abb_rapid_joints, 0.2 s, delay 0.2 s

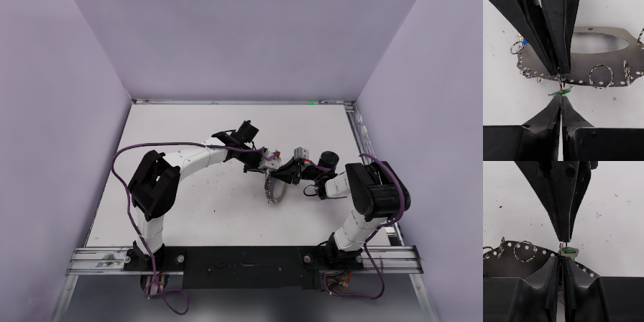R joints 4 102 26 66 -77 -10, 287 -118 104, 15 99 -4, 99 -15 1, 2. L joints -43 114 87 -30 39 59, 296 -79 109, -12 -74 -66, -93 32 -18, 3. Camera -110 11 854, 52 -1 -86, -1 -100 0
T_ROB_R: MoveAbsJ [4.2,101.8,25.6,66.0,-76.9,-10.3], vmax, fine, tool0;
T_ROB_R: g_MoveTo 2.0;
T_ROB_L: MoveAbsJ [-42.5,114.1,87.1,-30.2,39.4,58.5], vmax, fine, tool0;
T_ROB_L: g_MoveTo 3.2;

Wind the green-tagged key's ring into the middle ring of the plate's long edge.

T_ROB_R: MoveAbsJ [2.8,102.1,25.0,66.6,-77.6,-9.6], vmax, fine, tool0;
T_ROB_R: g_MoveTo 0.0;
T_ROB_L: MoveAbsJ [-41.5,114.1,86.7,-33.7,35.2,58.4], vmax, fine, tool0;
T_ROB_L: g_MoveTo 0.0;
